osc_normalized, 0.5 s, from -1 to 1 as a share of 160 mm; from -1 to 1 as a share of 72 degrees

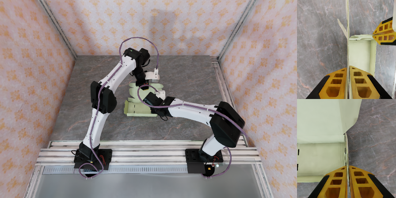R 268 -60 81, 52 1 -85, 0 -100 -1, 1. L 364 11 142, -16 -34 -93, -98 0 17, 1. Camera -111 2 851, 49 0 -87, 0 -100 0

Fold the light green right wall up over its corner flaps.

[0.003, -0.003, 0.002, -0.003, -0.004, -0.002, 1.00, 0.002, 0.003, 0.002, 0.000, 0.000, 0.000, 1.00]
